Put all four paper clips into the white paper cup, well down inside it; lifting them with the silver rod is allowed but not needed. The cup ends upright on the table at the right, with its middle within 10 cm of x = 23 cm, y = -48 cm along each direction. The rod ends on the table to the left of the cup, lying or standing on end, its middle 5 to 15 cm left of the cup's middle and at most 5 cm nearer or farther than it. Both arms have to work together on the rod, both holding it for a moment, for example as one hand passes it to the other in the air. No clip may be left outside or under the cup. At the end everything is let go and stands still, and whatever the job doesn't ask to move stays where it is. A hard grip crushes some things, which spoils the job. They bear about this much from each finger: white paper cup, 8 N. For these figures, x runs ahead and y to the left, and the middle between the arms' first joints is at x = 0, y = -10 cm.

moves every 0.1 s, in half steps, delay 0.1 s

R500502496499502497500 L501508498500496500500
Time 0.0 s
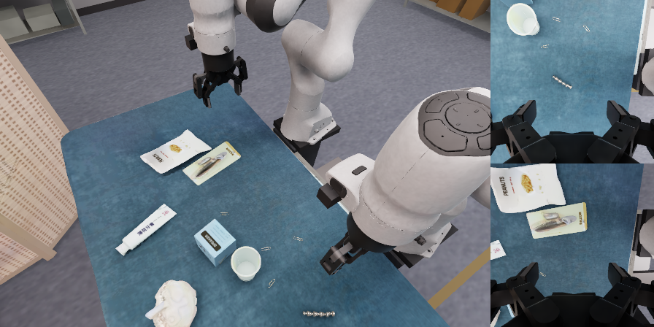C552 R485625401503600502584496553085e582538463 L546625295502600502585497553085e646538355

R503506492499504494500 L502514497500492500500
R504514482500510486460 L503534492500482500460
R505518473498516480460 L502546489500474500460
R504522463497518475460 L502562485498468499460
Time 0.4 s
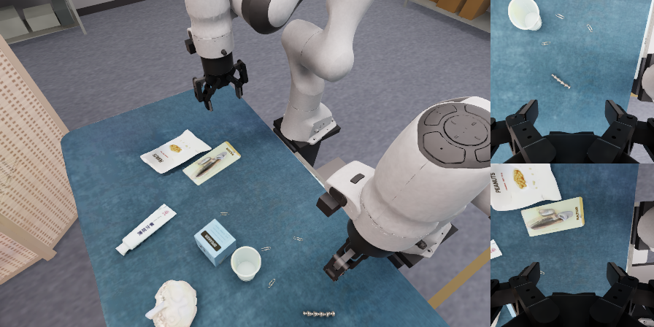C552 R486628398512599501588489547072e577536460 L547630293502600503577497563071e644537355

R506524459496520472460 L505566484497464501460
R509524459496522469468 L505570484497464501469
R506524459497522470477 L505570484499464502478
R508524460496522472487 L503568483499462502488
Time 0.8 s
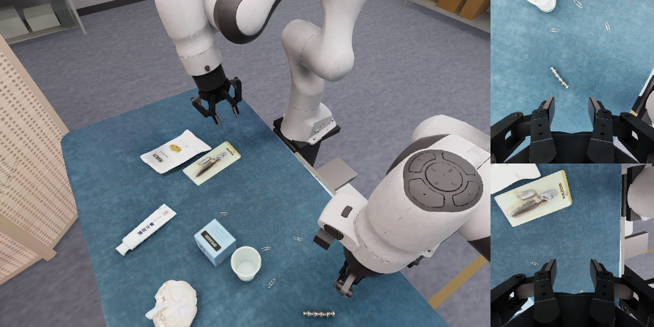C552 R488633390532594494590471533033e564532452 L549644290501600502557498582032e637535353

R509524459496522472500 L503568483497462501500
R508524458495522471500 L505568484498464499500
R506524459496522469500 L502570485500464500500
R505526458497522470500 L503568483500462500500
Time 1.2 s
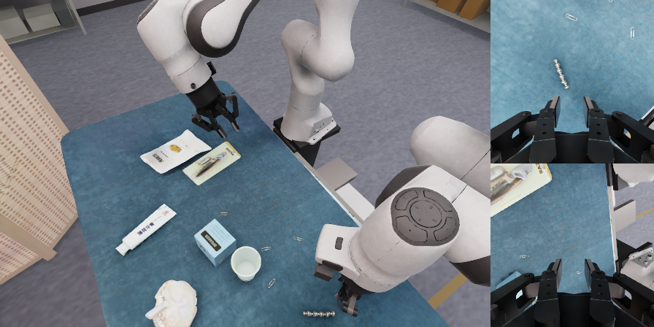C552 R490639382550585484586453519030e552530445 L550659287500600502532498595029e627532348

R508526458496522472500 L505568484497464501500
R509524456496522472500 L505568484497464501500
R509524459495522471500 L505570484497464501500
R506524459495522471500 L502570485500470500500
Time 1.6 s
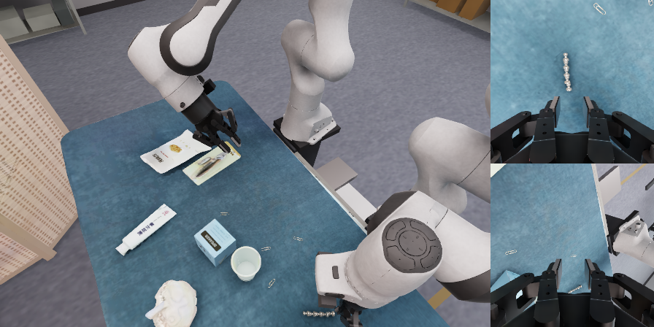C552 R492644373563573473576436506030e540531438 L552673284500600501504499600029e615530338

R505526458496522472500 L500570488498478499500
R506524459496522472500 L500562493498486499500
R506524457495522471500 L499556494497494501500
R506526459495522471500 L497536498
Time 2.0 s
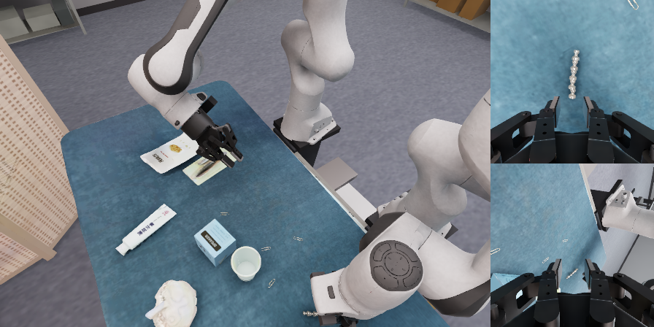C552 R494650365571557459561421497030e529535431 L553686282500600500493500600029e604532327

R504526460497522470500 L497524498
R505526458496522472500 L497508498
R505524458495522471500 L499502497
R506524459495522471500
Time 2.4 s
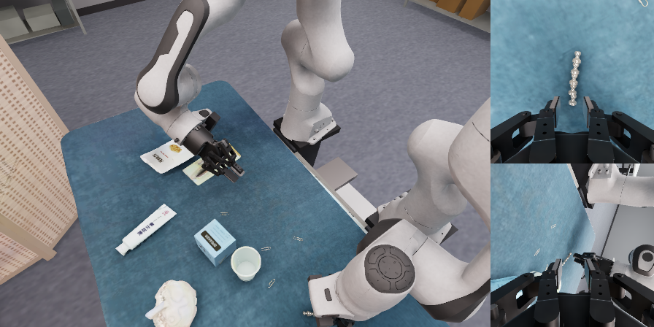C552 R495655356574540446542410490030e520539426 L552689282500600500493500600029e600533322

R505526458496522472500
R502514473498514485500
R502512478497510486500
R500508477498514485500
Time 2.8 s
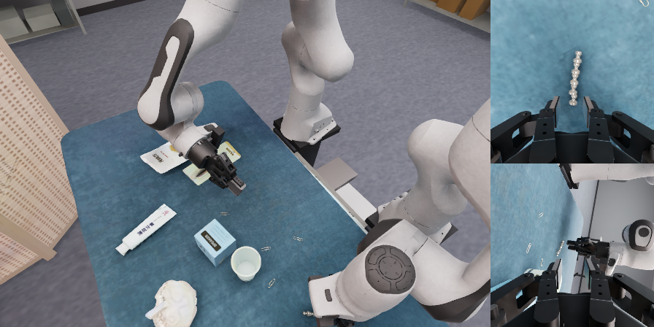C552 R496659350572528436527404488030e513544421 L552689282500600500493500600029e600533322

R504518474497514482500
R505516484497508489500
R501506487498506492500
R498502487498506492500
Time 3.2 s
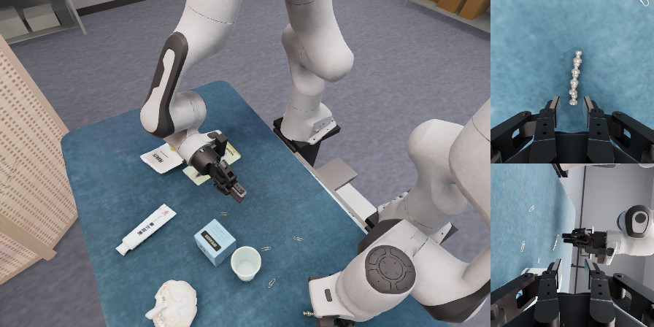C552 R497661347569521430517402487030e509547419 L552689282500600500493500600029e600533322

R501508487499506490500
R503512488499506490500
R500508488498506492500
R501504491497506493500
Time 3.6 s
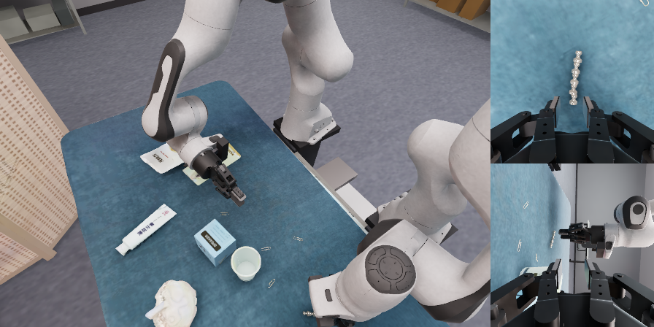C552 R497663344567516427509401487030e507549418 L552689282500600500493500600029e600533322

R501506491499506494500
R501504494
R502502497
hold
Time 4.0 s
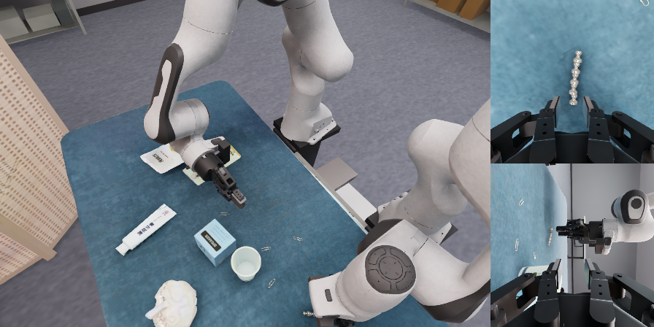C552 R497664343565514426507401488030e506550418 L552689282500600500493500600029e600533322

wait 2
L501506503503498499500
L501512503
L501510503
L497510501499498502500
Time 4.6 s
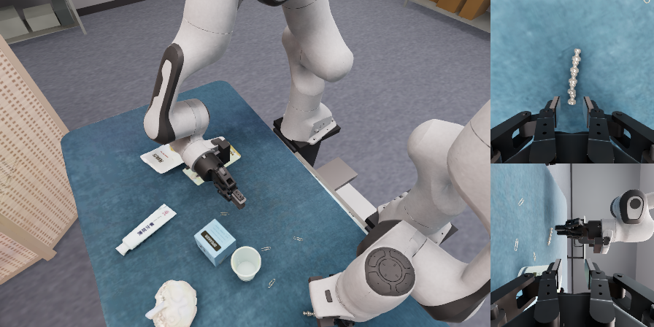C552 R497664343565514425507401488030e506550418 L553691282500600501492499600029e599534321

L498510499
L500516500
L500516500
L498508499
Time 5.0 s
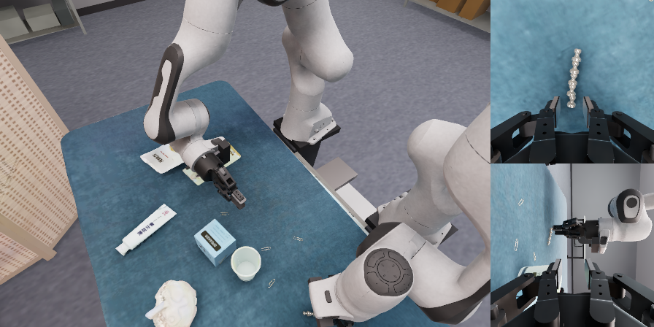C552 R497664343565514425507401488030e506550418 L553693283500600500491500600029e597535318

L496506500
L496508500
L497510501
L498510499
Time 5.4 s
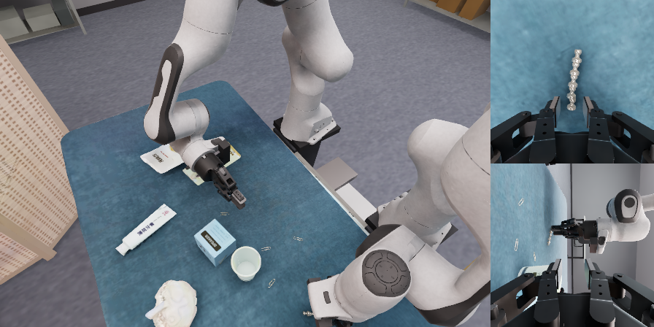C552 R497664343565514425507401488030e506550418 L553694283500600500491500600029e596535317

L498506499
L498506499
L497508501
L498508499
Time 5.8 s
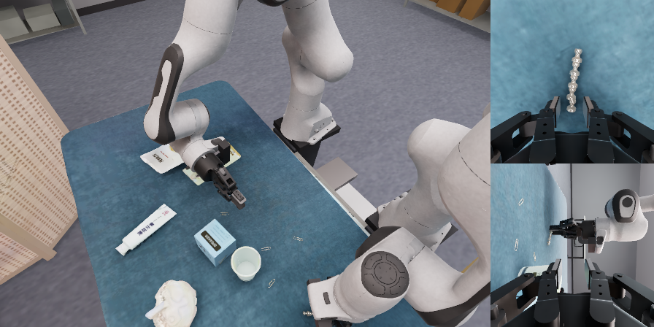C552 R497664343565514425507401488030e506550418 L553696283500600500491500600029e595536315

L500500500
L500500500
hold
hold
L500500500500500500471
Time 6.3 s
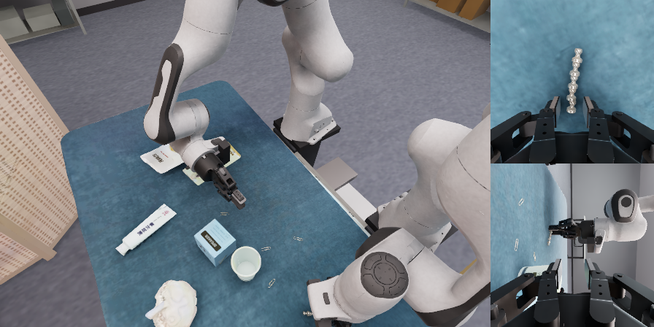C552 R497664343565514425507401488030e506550418 L553696283500600500491500600029e594536315

L500498500500500500471
L500498500500500500475
L500498500500500500485
L500498500500500500488
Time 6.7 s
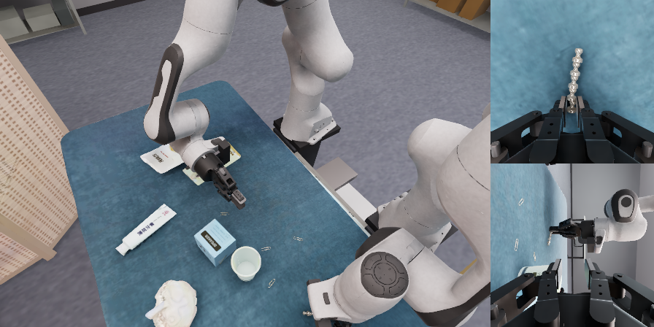C552 R497664343565514425507401488030e506550418 L553696283500600500491500600012e594536315

L500498500500500500488
L500492500500500500488
L500486500
L498472503
L497462508
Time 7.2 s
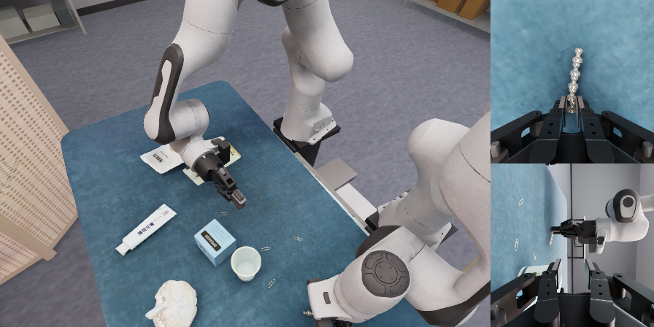C552 R497664343565514425507401488030e506550418 L553693283500600500491500600012e597535319

L490456520503496499490
L482456529503492499490
L472464541504490500490
L467472550503488502490
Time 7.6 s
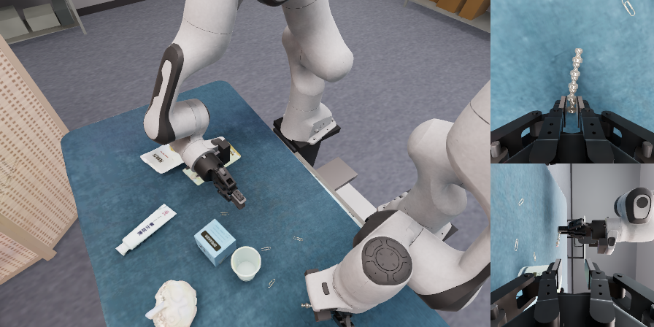C552 R497664343565514425507401488030e506550418 L549685288500600502486498599012e603532328

L466478554503486502490
L466476554503486499490
L466474554503488499490
L463474552504486500490
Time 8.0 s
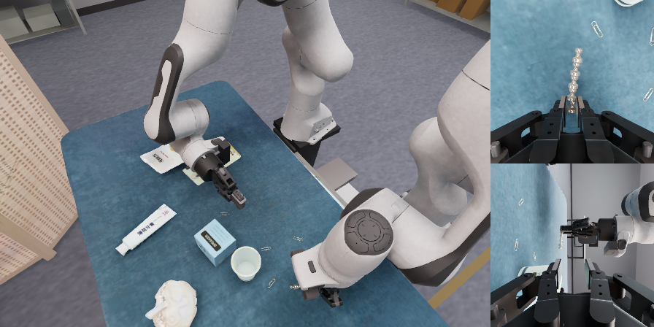C552 R497664343565514425507401488030e506550418 L542680299499600504477496597012e607531336

L463476552504486500490
L466476552504488500490
L463474552502486501490
L465476553503486502490
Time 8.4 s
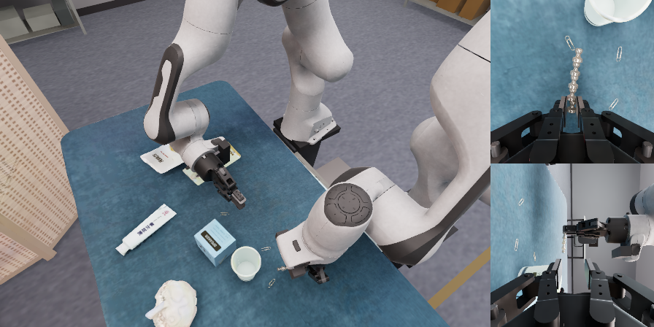C552 R497664343565514425507401488030e506550418 L535674310497600506467493594012e610530341

L465478553504488500490
L466478552504486500490
L463478552503486499490
L463480555503488499490
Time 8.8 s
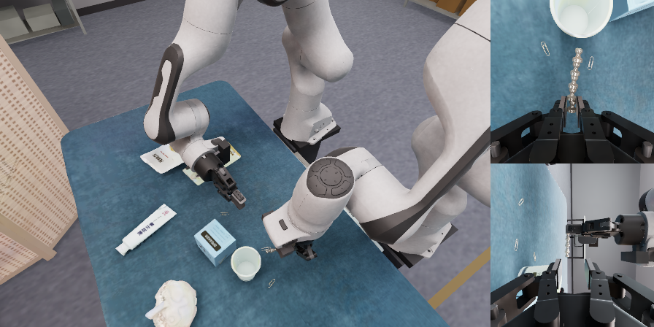C552 R497664343565514425507401488030e506550418 L527670321496600509458491590012e612530344

L463482555504486500490
L463484552503486502490
L478492531502492501490
L480494528503494499490
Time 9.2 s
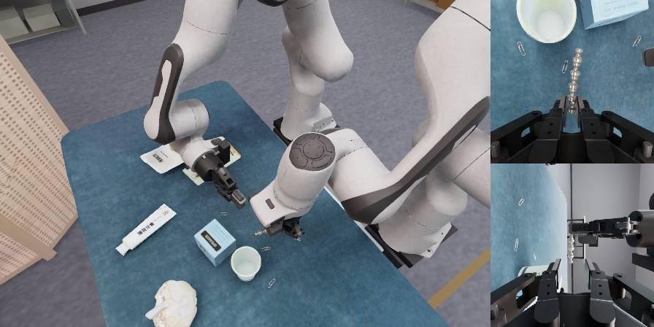C552 R497664343565514425507401488030e506550418 L521666332495599510451488586012e612531346

L479494527503492499490
L473492535503492499490
L485496524
L490498513500496500490
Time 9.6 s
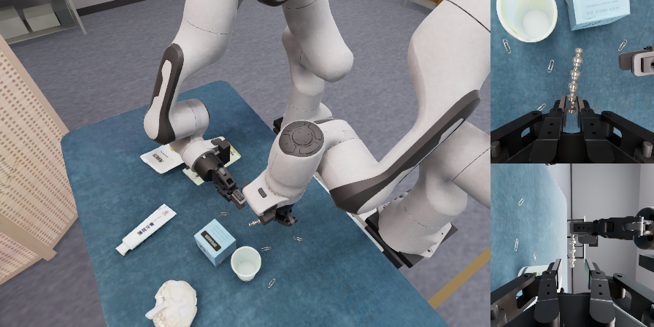C552 R497664343565514425507401488030e506550418 L517665337495599512447487584012e611531346

L488498511502496501490
L485496517502496501490
L488498516
L490498513500496500490
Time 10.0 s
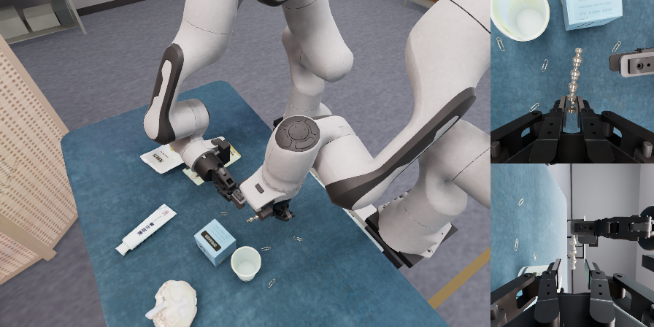C552 R497664343565514425507401488030e506550418 L515664340494599512445486582012e611531346

L492500509
L490500508
L489498510500498500490
L490498508
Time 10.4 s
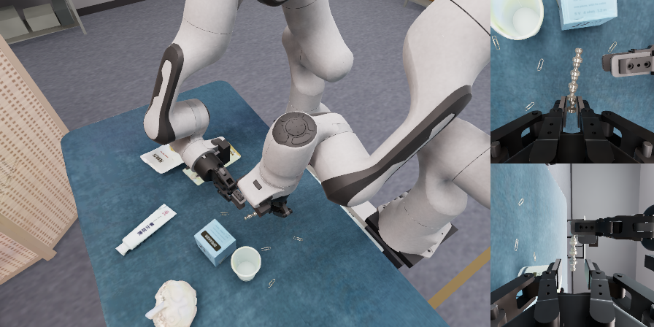C552 R497664343565514425507401488030e506550418 L514664342493599512444486581012e610531346

L496500502
hold
hold
hold
R502500497
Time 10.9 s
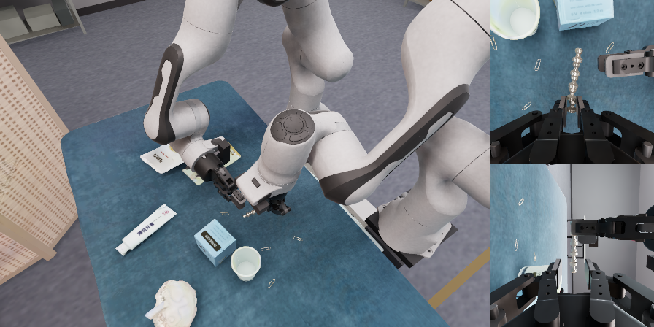C552 R497664343565514425507401488030e506550418 L514664342493599512443486581012e610531346

R504500493
R511502486
R516504482
R516504486
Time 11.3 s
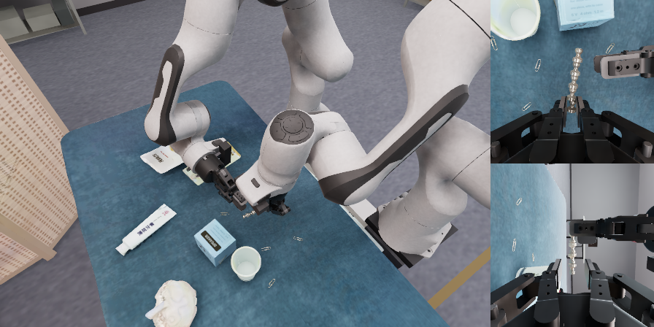C552 R499664341565513426506401488030e506550417 L513664342493599512443486581012e610531346

R511502490
R507500493
R511500490
R512502489
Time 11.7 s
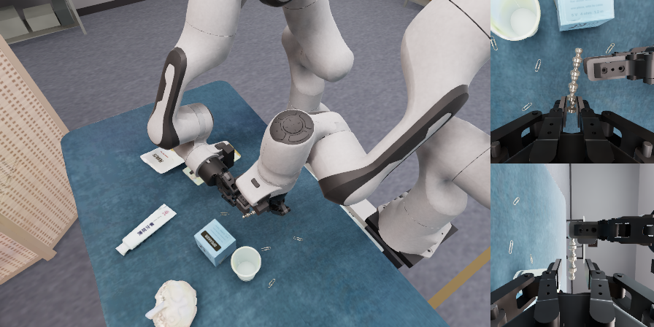C552 R501664339565513426506401488030e507550416 L513664342493599512443486581012e610531346

R511502490
R507500493
R505500496500500500470
R504500498500500500470
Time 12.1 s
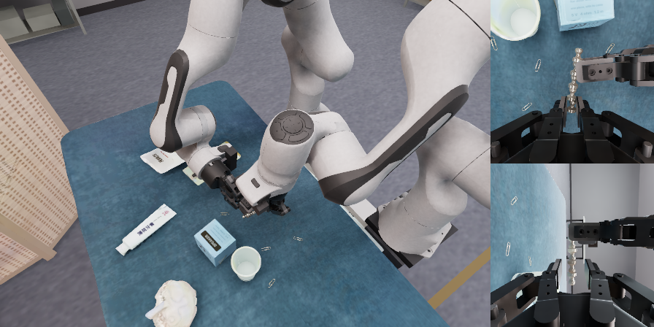C552 R503664337566513426506401488026e507550416 L513664342493599512443486581012e610531346

R501500498500500500474
R501498498500500500484
R504496498500500500488
R504496498500500500488
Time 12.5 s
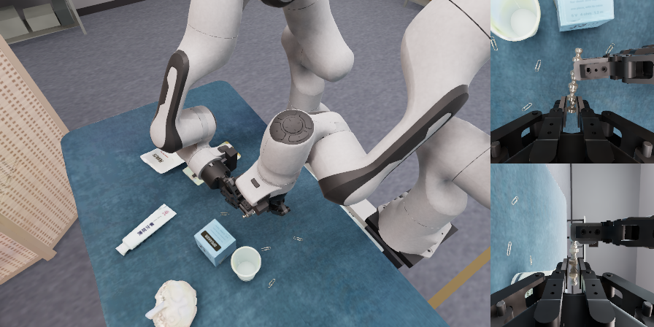C552 R503665337565514425507401487012e507550415 L513664342493599512443486581012e610531346

R503496499500500500488
R503496499
R503496499
R503496499
R503496499
R503496499
R503496499 L501500503500498500514
R503496499 L501498503500498500512
R503496499 L501498503500500500512
R496506502
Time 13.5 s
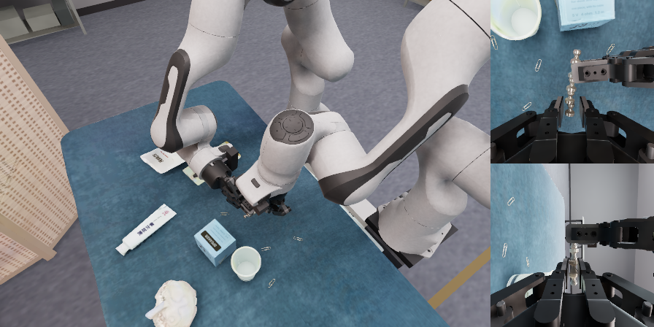C552 R503664337566513426506401488012e508549415 L513664342493599512443486581024e610531346

R496506502 L500492500
R497504501 L500488500
R499504506502498501490 L503478499
R500506512504498505490 L503472499
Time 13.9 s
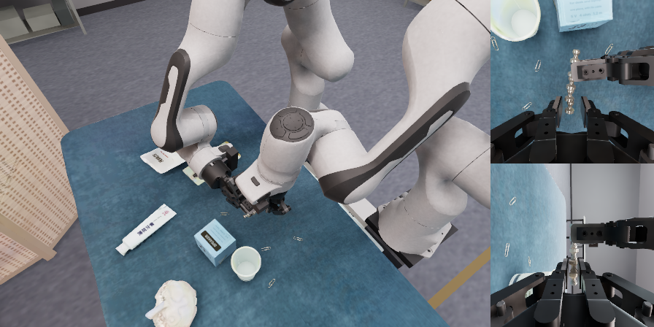C552 R503664337565514426507401487012e509549416 L513662342493599512443487581024e611531347

R502510527513496510490 L503470499
R505510538518494516490 L504472500501504498500
R505510548525492520490 L513488498500510500500
R507514554527492521490 L517498496500516500500
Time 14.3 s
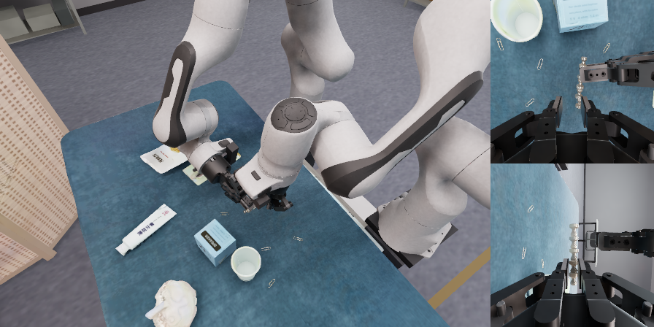C552 R503667344566529431518404476012e514545418 L514657342494599512446487583024e615531349

R507518556527490524490 L525518494497520501500
R509518557527490524490 L524526491497522501500
R505516557528490522490 L527530491496522500500
R506516558528492522490 L525530490496522500500
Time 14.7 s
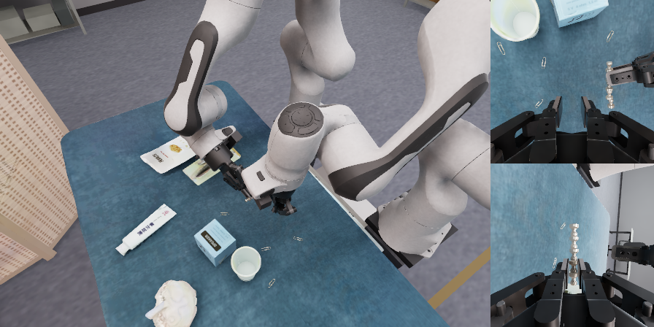C552 R504671356563553444536416460012e523538424 L519661340496599510460489591024e616531349

R505518557527492524490 L522530490496524500500
R506518558527490524490 L524532491497524501500
R507516556528490522490 L525532490497524501500
R504516559528492522490 L525530490497522501500
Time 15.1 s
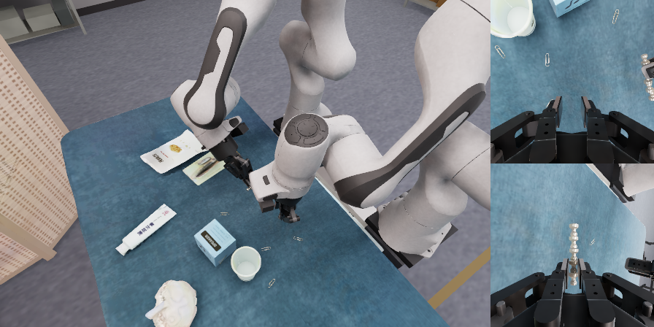C552 R505675368556573461552432447012e533534429 L524668338498600508477492597024e614531347

R505516557527492524490 L525530490496522500500
R505516557527490524490 L524530491496524500500
R505516557527490524490 L524532491496524500500
R502516558527490524490 L524532491497524501500
